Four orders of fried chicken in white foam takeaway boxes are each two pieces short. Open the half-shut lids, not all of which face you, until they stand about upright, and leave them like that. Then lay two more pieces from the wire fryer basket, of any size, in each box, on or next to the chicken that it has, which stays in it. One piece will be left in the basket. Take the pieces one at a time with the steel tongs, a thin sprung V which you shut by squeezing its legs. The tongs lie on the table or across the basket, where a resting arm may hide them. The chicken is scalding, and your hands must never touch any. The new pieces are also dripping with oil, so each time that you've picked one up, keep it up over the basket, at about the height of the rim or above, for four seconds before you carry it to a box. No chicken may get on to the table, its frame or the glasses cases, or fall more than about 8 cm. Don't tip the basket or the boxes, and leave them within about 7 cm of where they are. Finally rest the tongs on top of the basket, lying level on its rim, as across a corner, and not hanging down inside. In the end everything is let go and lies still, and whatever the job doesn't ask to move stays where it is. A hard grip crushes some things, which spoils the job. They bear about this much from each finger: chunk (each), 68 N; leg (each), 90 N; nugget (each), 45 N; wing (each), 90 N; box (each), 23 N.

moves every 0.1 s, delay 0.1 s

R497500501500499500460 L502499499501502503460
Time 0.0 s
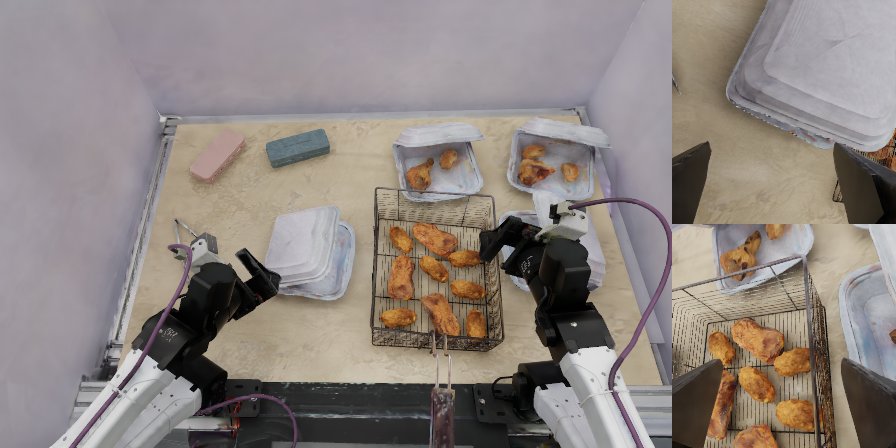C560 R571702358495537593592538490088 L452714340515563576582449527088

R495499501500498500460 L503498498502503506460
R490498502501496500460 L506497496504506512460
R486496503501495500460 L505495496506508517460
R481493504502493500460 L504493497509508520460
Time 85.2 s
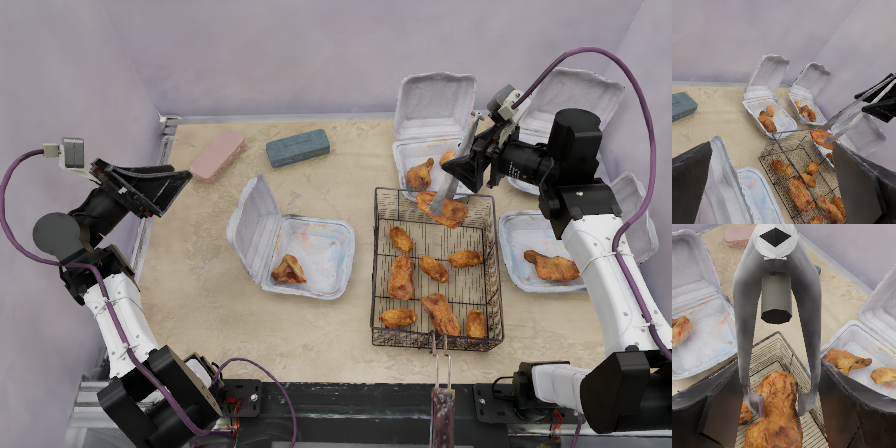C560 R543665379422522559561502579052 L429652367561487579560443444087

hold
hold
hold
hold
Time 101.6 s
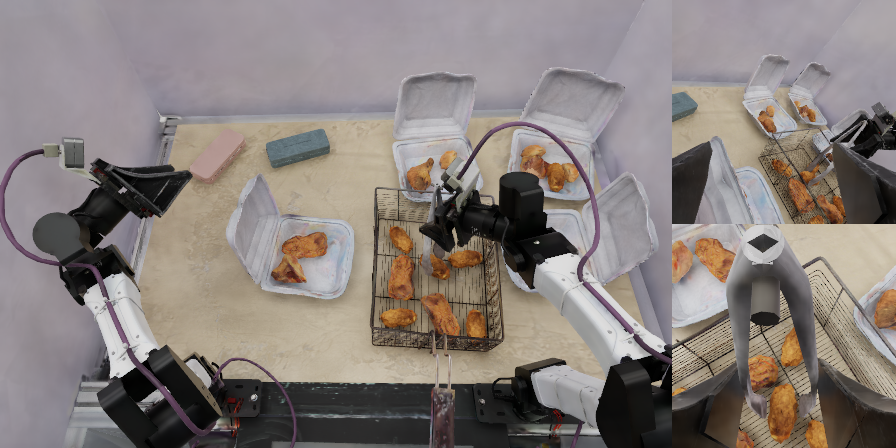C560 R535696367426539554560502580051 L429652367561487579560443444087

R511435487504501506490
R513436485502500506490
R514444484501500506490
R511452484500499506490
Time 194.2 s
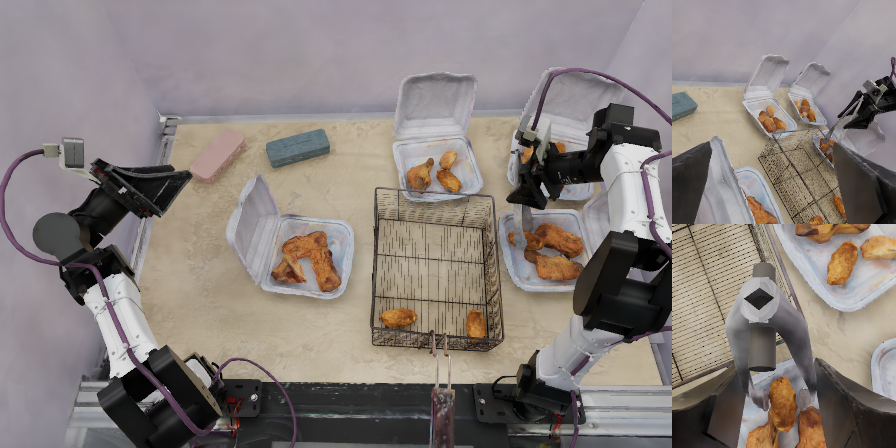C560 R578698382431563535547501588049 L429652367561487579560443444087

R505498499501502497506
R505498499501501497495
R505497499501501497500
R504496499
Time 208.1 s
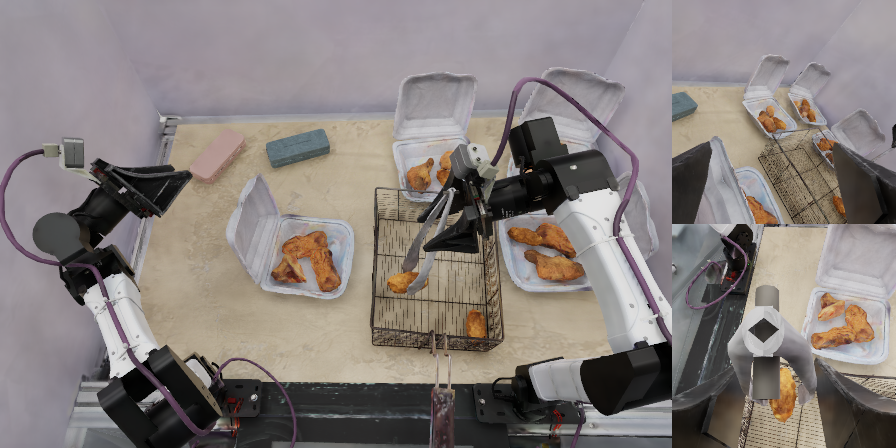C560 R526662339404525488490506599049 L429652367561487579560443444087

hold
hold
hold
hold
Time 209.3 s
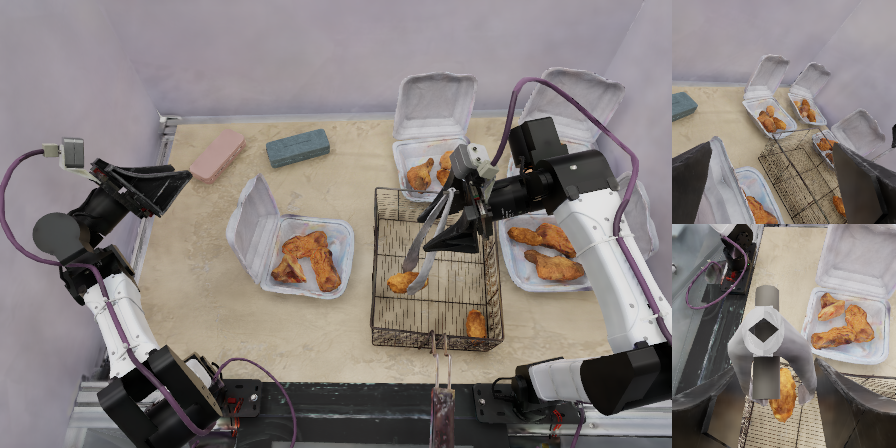C560 R526662339404525489490506599049 L429652367561487579560443444087

hold
hold
hold
hold
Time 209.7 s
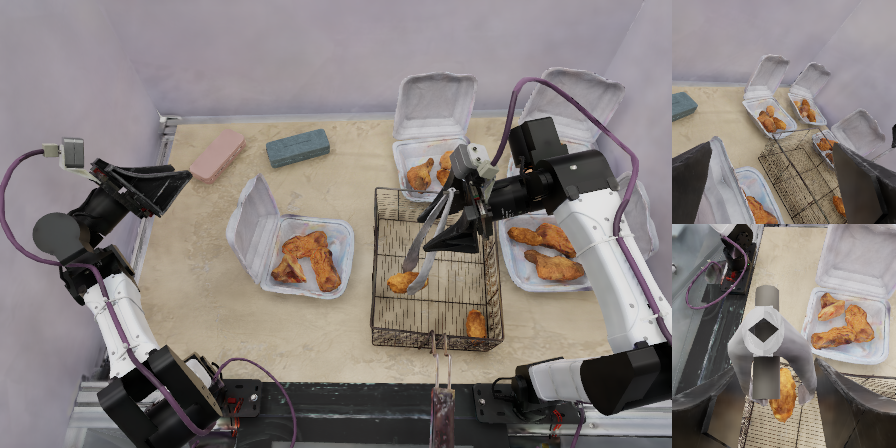C560 R526662339404525489490506599049 L429652367561487579560443444087

hold
hold
hold
hold
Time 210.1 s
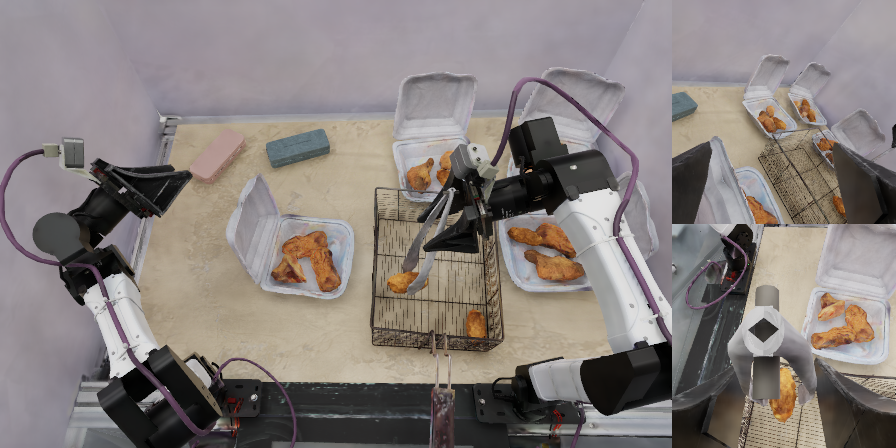C560 R526662339404525489490506599049 L429652367561487579560443444087

hold
R503499507501503500490
R505497515501505500490
R508495529501509499490
R512494540502512499490
R511495539502512499490
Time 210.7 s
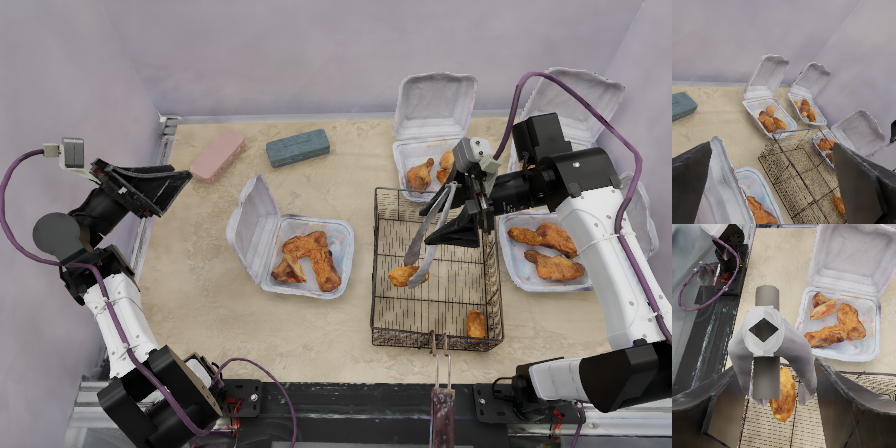C560 R527661343403525493494505600049 L429652367561487579560443444087

R512497541502513499490
R512497543502514499490
R514496548502515499490
R511496539502512499490
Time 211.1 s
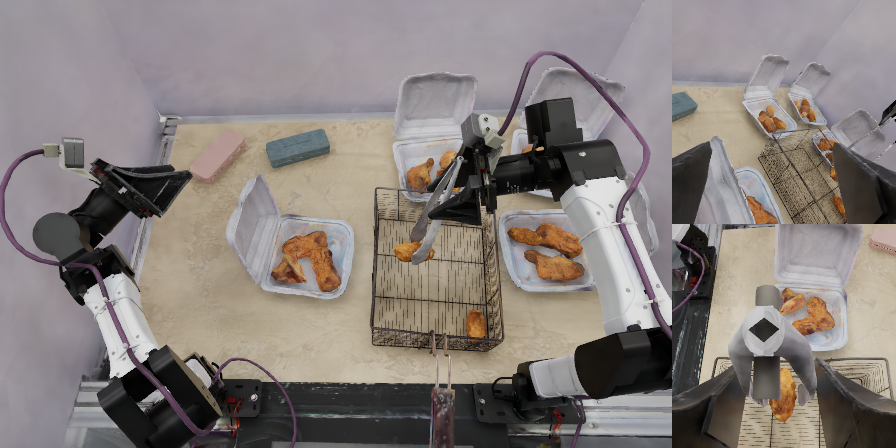C560 R531661354404526505506505600049 L429652367561487579560443444087

R512496540503512499490
R512496542504513499490
R515495549504515499490
R512496541504513499490
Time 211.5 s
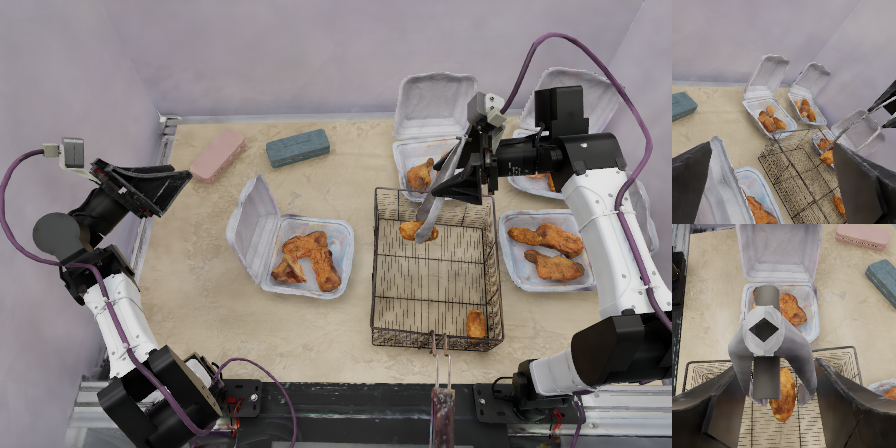C560 R534661367405526517518504598049 L429652367561487579560443444087

R513496542504513499490
R513496544505514499490
R516495550505516499490
R514495542505514499490
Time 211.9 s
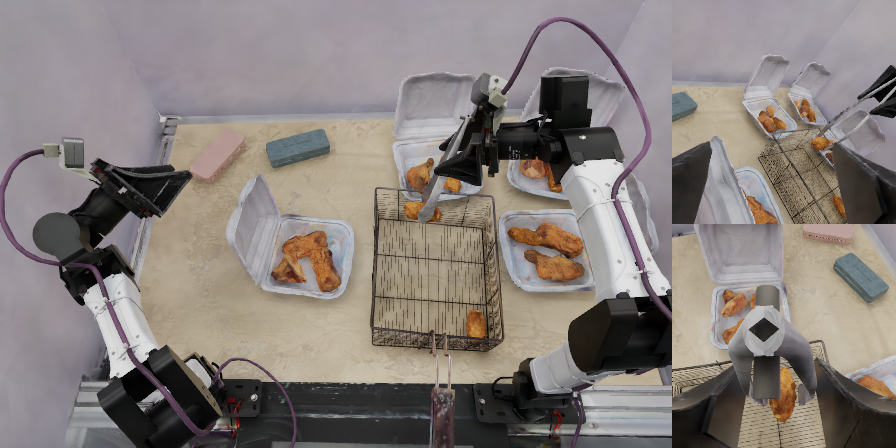C560 R536661376407527526527503596049 L429652367561487579560443444087

R515495543505515499490
R516495545506515499490
R518495552506517498490
R516495543506515498490
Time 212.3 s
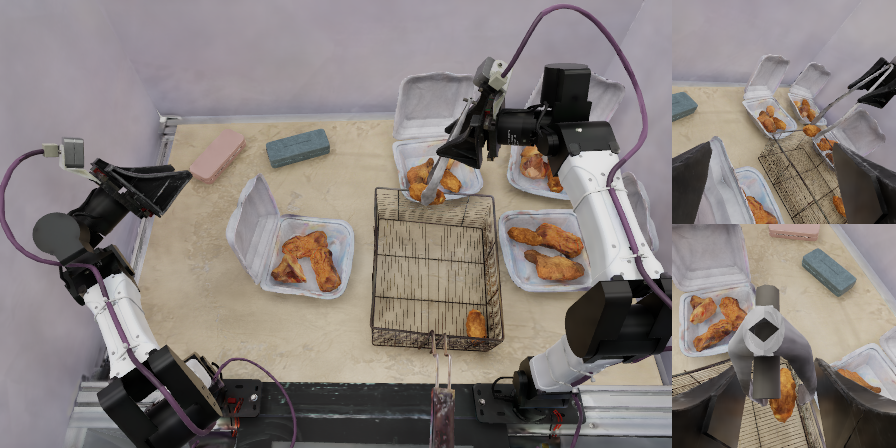C560 R540663389411527537539502592049 L429652367561487579560443444087

R517500543505516498490
R517502543506517498490
R519505550506518498490
R517504542506516499490
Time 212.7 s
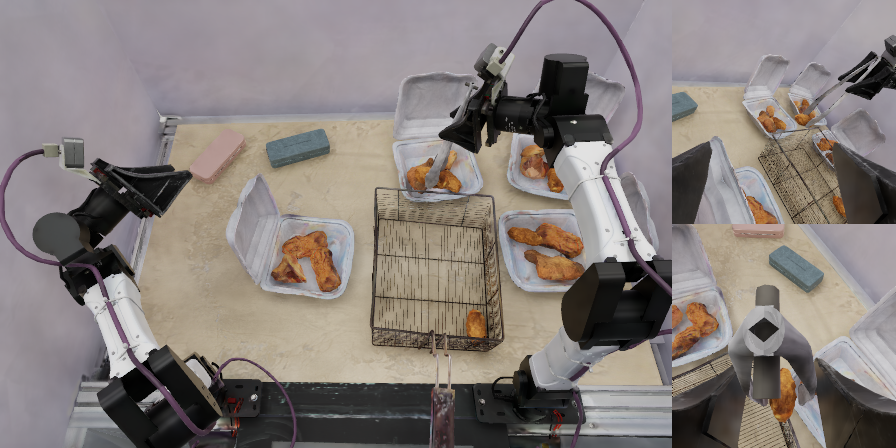C560 R542665398416528546549500587049 L429652367561487579560443444087

R518510541505516499490
R519511539506517499490
R520515540506517498490
R520529540504518498490
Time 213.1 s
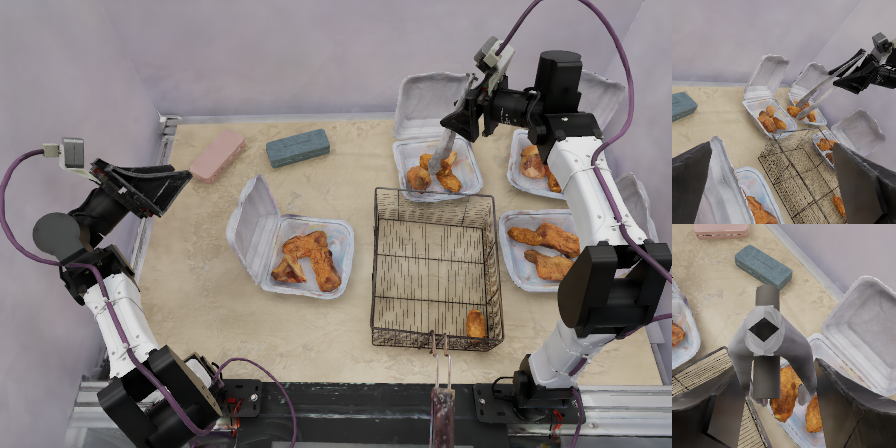C560 R546669409423528558560498580049 L429652367561487579560443444087

R520538538503519498490
R517530529503516499490
R514526523504513499490
R511521519506510499490
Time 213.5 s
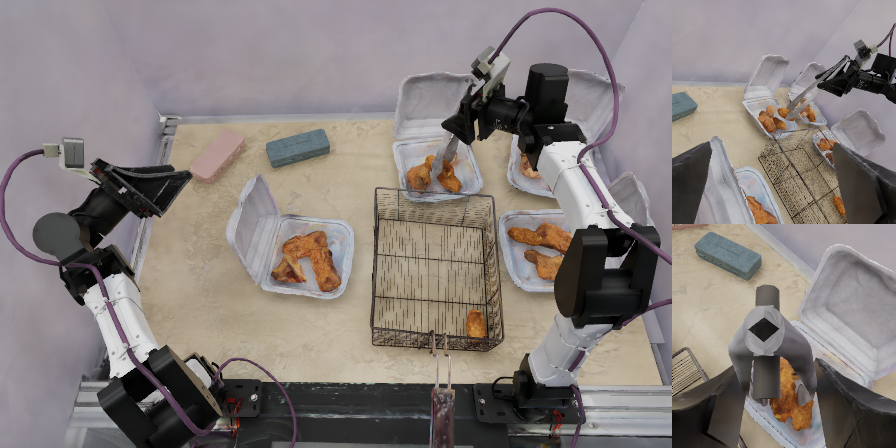C560 R549680416431531565568499573049 L429652367561487579560443444087

R508519514507507499490
R507520512506506499490
R505512510505505499490
R505503508505504499490
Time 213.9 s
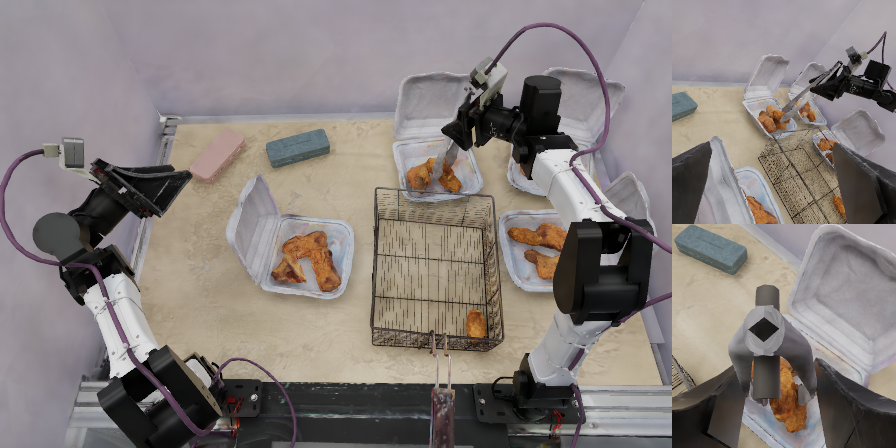C560 R551687418434531568571498570049 L429652367561487579560443444087

R504497507505504500514
R505497506505504500506
R504498505504503500505
R504500504504503499494
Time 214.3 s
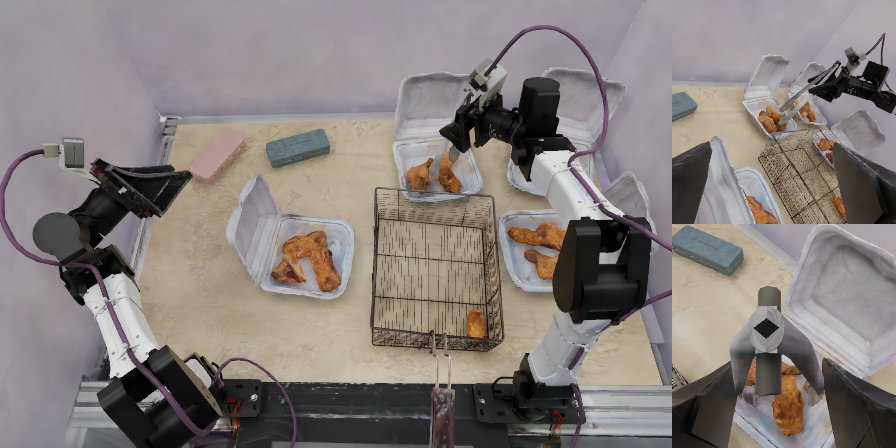C560 R551687419434529569572496570058 L429652367561487579560443444087

R503500503503503499500
R503499503502502500500
R502497502
R501488501
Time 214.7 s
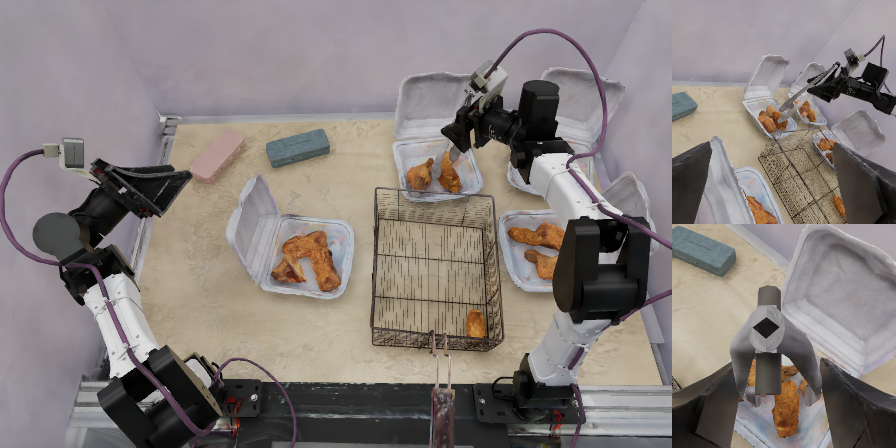C560 R552688420436529571573495568057 L429652367561487579560443444087

R500482500
R500473499
R500463499
R500461499
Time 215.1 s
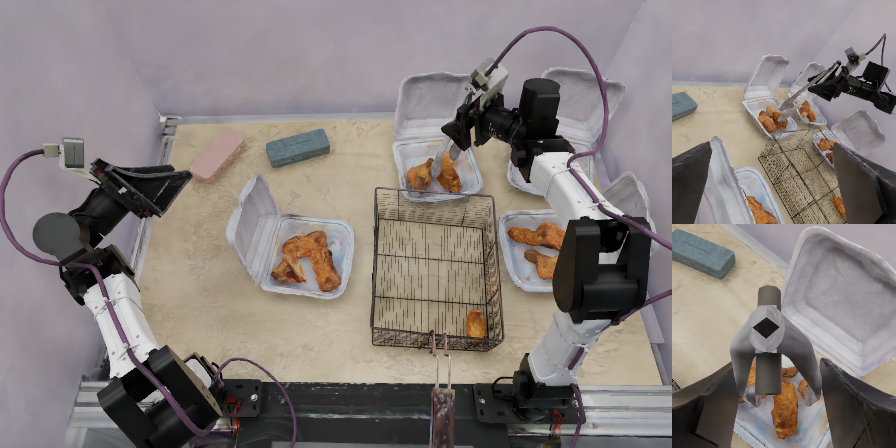C560 R552686420436528571573495568057 L429652367561487579560443444087

R500466497
R500478495
R500485494
R500487495
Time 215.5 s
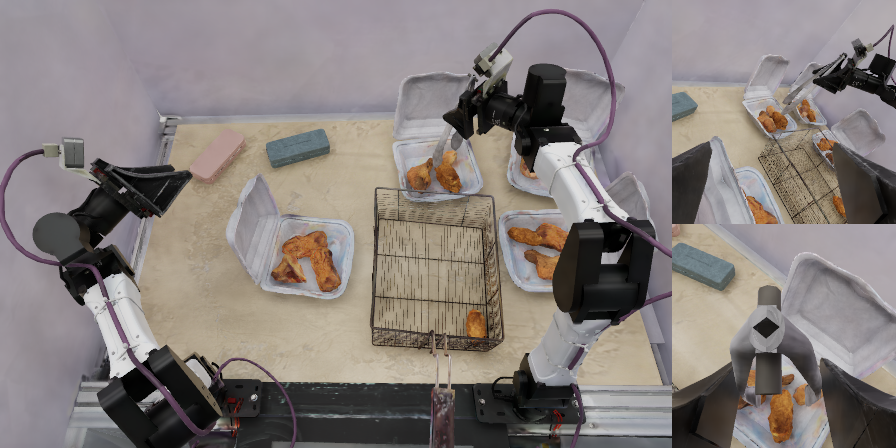C560 R552680421436528571573495568057 L429652367561487579560443444087

R500485496
R500484497
R500485497
R500489497
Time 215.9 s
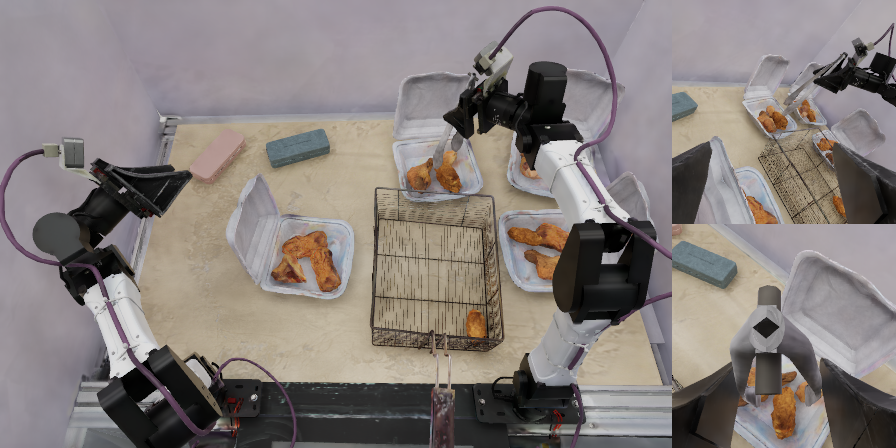C560 R552678421436529571573495568057 L429652367561487579560443444087

R500493497
R500495498
R500495499
R500497500
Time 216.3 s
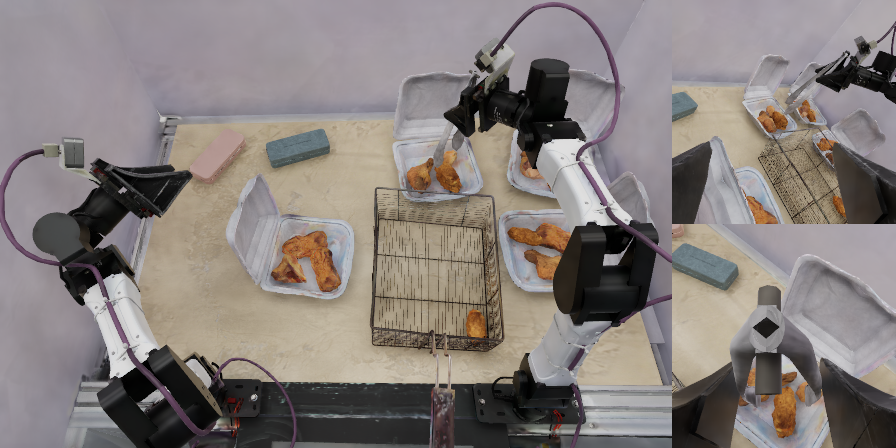C560 R551677420436529571573495568057 L429652367561487579560443444087

hold
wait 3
R498502499500499497500
R497503497500497494500
R494507493499494488500
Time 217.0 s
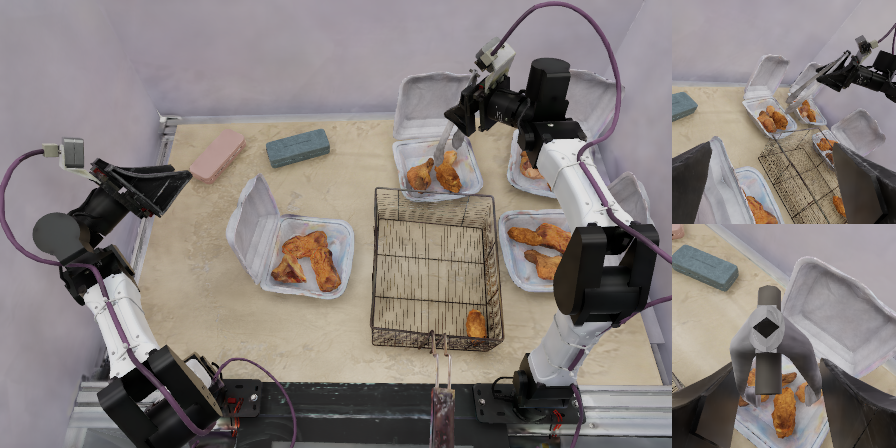C560 R552676420436529571573495568057 L429652367561487579560443444087

R491512490499491482500
R489519488497488478500
R485527486496486475500
R485535486493486473500
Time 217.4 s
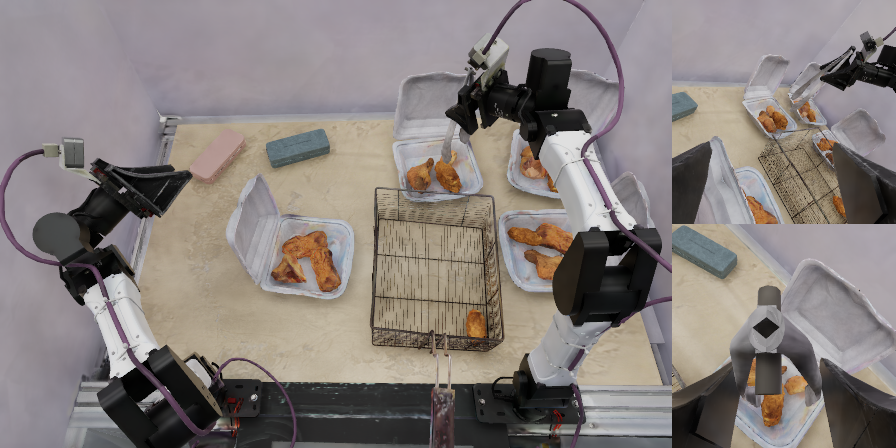C560 R550672418435535568567483573057 L429652367561487579560443444087

R487545487491486472500
R489553487489487471500
R491554485489487471500
R491551484490487470500
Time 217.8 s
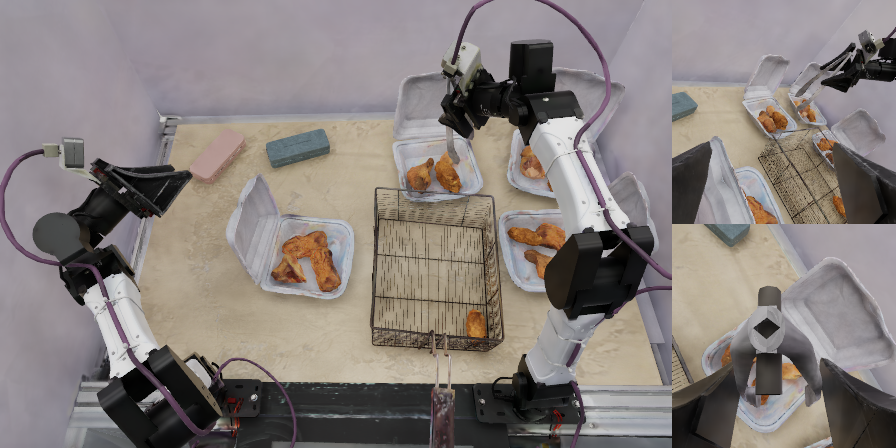C560 R545675414437552558549469581057 L429652367561487579560443444087

R491546484491487471500
R492544484491486470500
R493545484491486470500
R494546483490486470500
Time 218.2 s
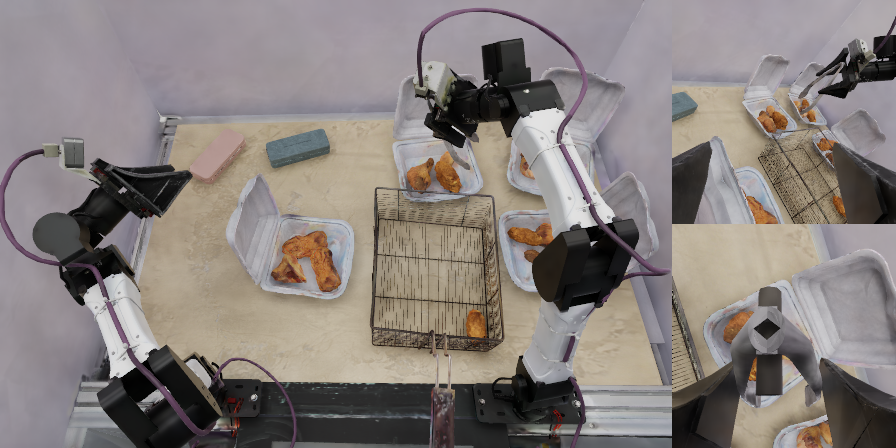C560 R541679410445567550530461587057 L429652367561487579560443444087

R494546482490487470500
R494546481490487469500
R495544480490487469500
R495544479490486469500
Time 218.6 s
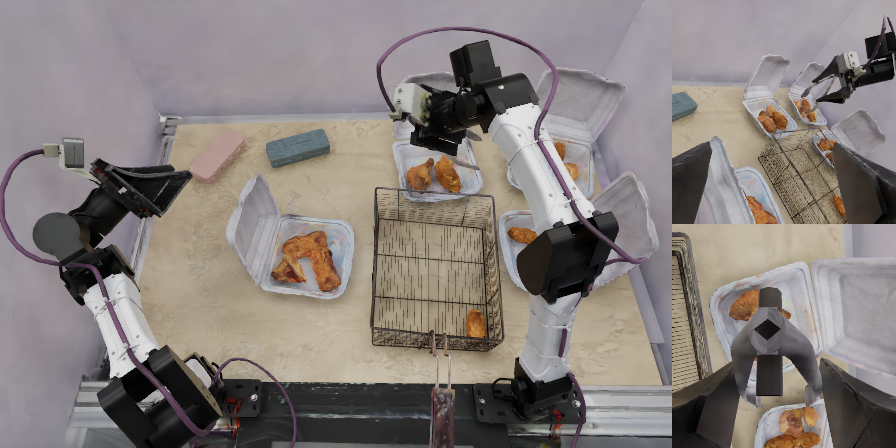C560 R537685405457580541510459590057 L429652367561487579560443444087

R497544479490487468500
R497545477490487468500
R498544477490487468500
R498543475491487468500
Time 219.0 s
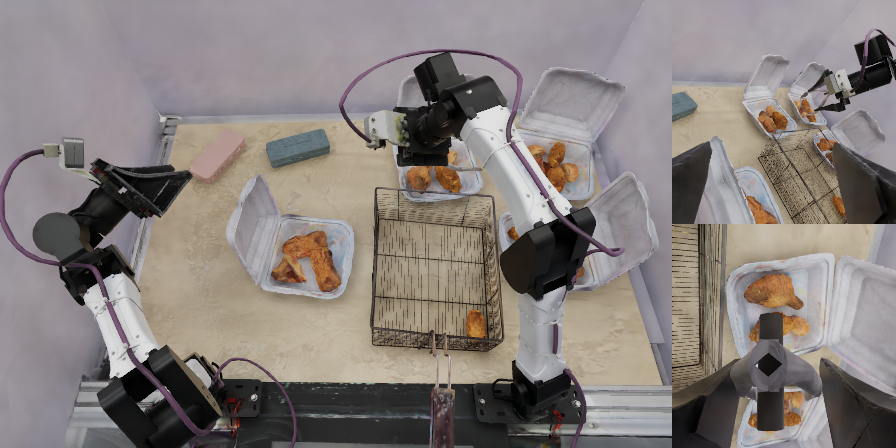C560 R533691400473590534489462592057 L429652367561487579560443444087

R498542476491487467500
R499542475491487467500
R500546474490487466500
R502548474490487465500
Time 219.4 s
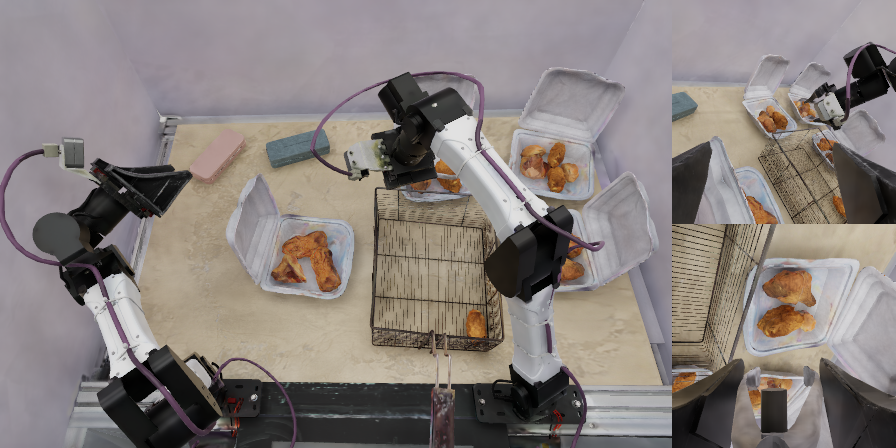C560 R528696394489595530470468590057 L429652367561487579560443444087

R504548473490487465500
R505551472489487464500
R506553472489487463500
R508552474490488464500
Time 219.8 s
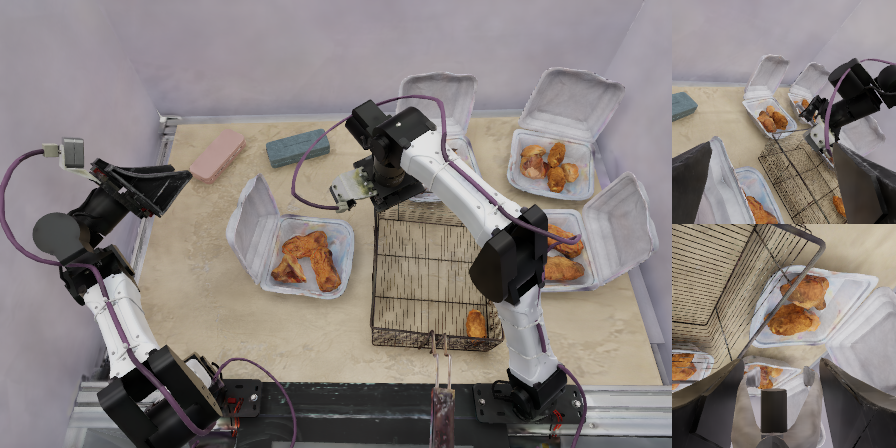C560 R524703388507596527454479586057 L429652367561487579560443444087

R511549477491490467500
R514539482492492472500
R516534487493494477500
R517532490493495480500
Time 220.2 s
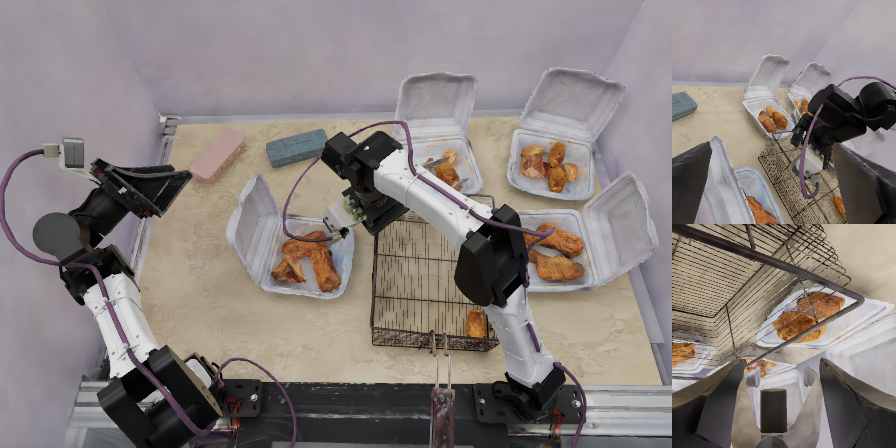C560 R522710384519595526446488583057 L429652367561487579560443444087

R516533489493496481500
R513533490493496482500
R511532491494496484500
R511532491494496485500
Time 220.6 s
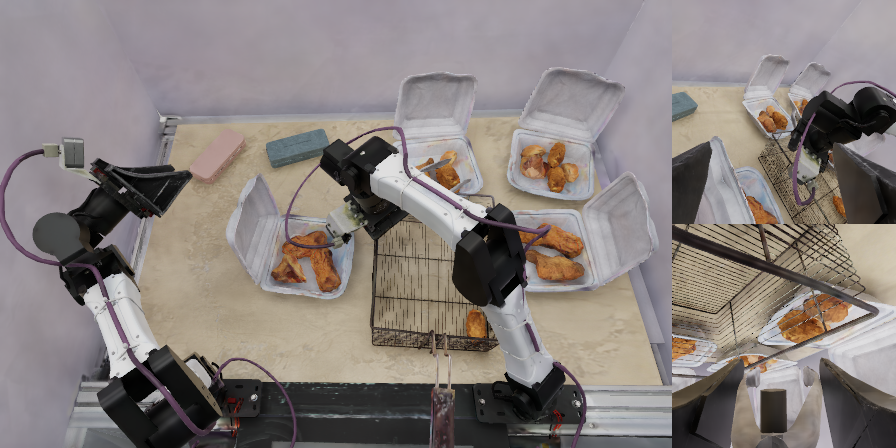C560 R523714384524594525444492583057 L429652367561487579560443444087

R513532491494496485500
R512531491494497486500
R512528490494497487500
R511525490494497487500
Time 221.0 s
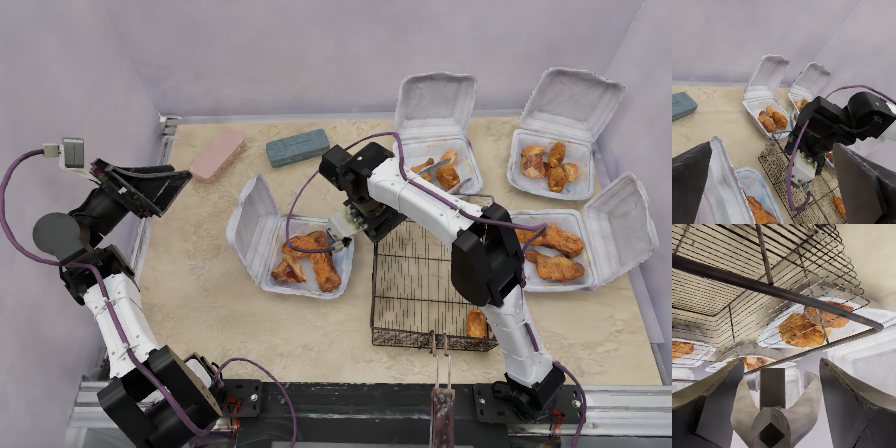C560 R524716384526593526443493582057 L429652367561487579560443444087

R511524489493497487500
R511522489493497487500
R511522489493497487500
R511522489493497487500
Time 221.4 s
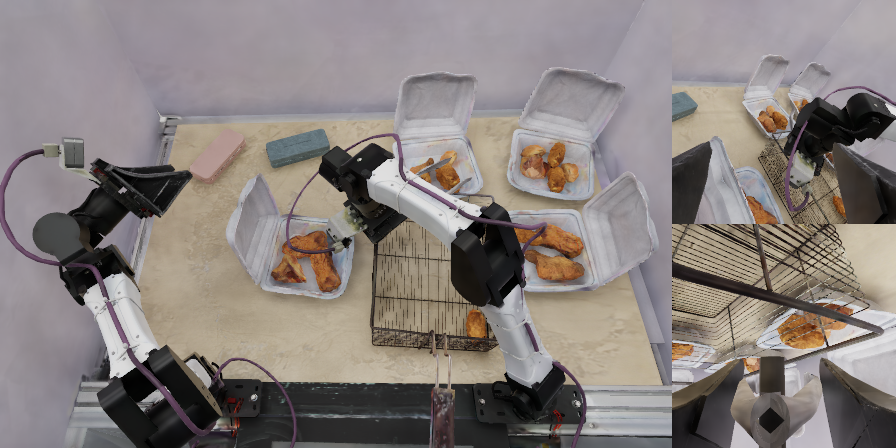C560 R524717384526593526443493582057 L429652367561487579560443444087

R511521490493497488500
R510515491495498491500
R508506494497499495500
R506498497
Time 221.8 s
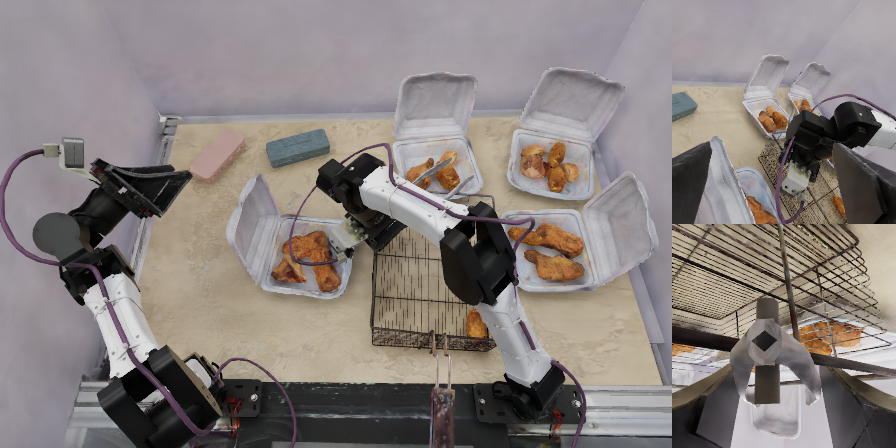C560 R525723382534591522441502581057 L429652367561487579560443444087

R503497498
R502497498
R501497498
R501497499
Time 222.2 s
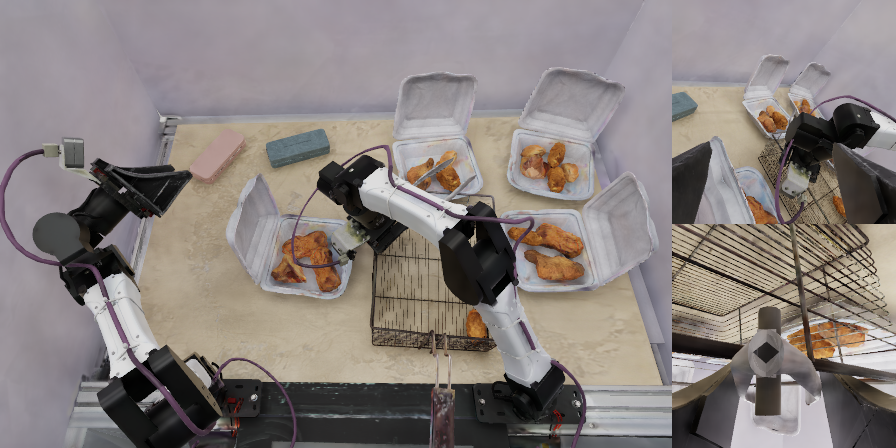C560 R526723382536591522441504580057 L429652367561487579560443444087

R500497499
R500495499499501501524
R500494498499501501524
R499494499500501502518
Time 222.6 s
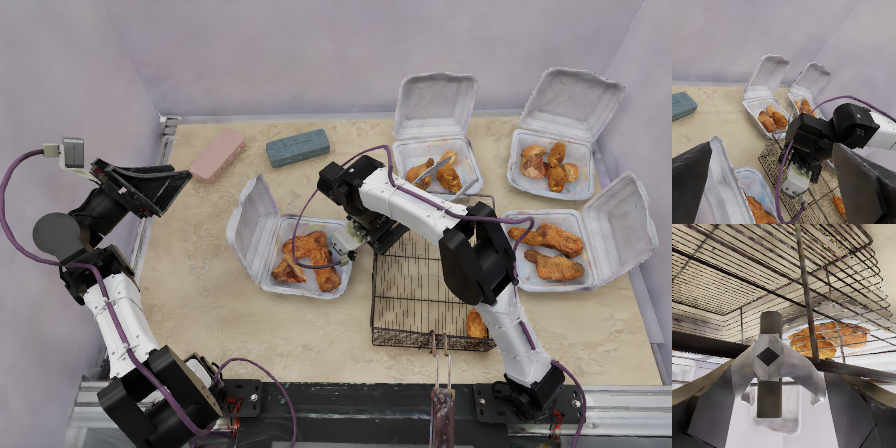C560 R527723381537591521441505580072 L429652367561487579560443444087

R496494502501501503500
R494488503502501504500
R493481503502501504500
R491474503504501505500
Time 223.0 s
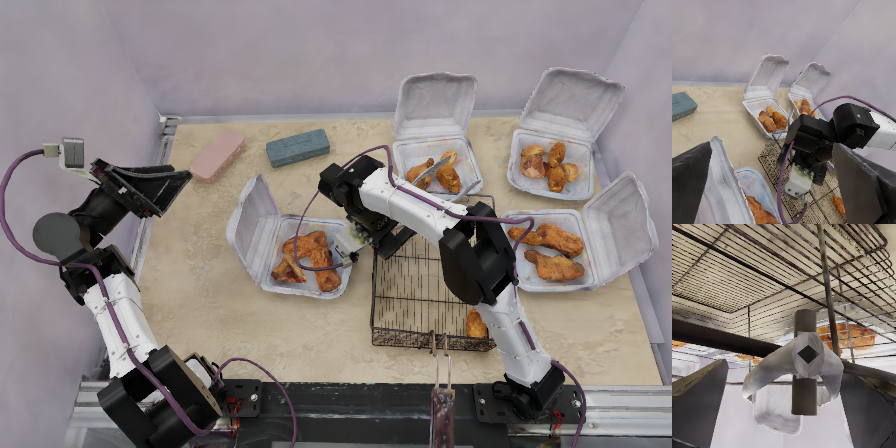C560 R528722380538590519441508580081 L429652367561487579560443444087

R490469504505501505500
R491466503507501506500
R492462501509501508500
R492456498513501510500
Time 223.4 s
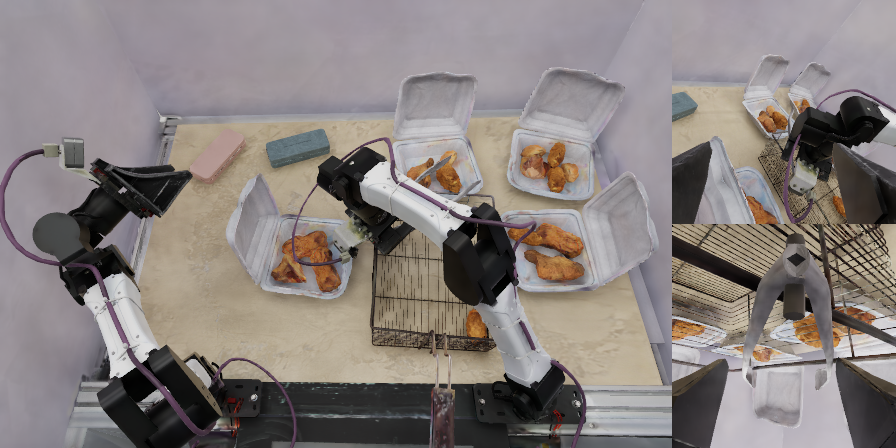C560 R527717380537591520440507580081 L429652367561487579560443444087

R492449496516501511500
R493452494516501511500
R493460494515501509500
R494473497512502507500
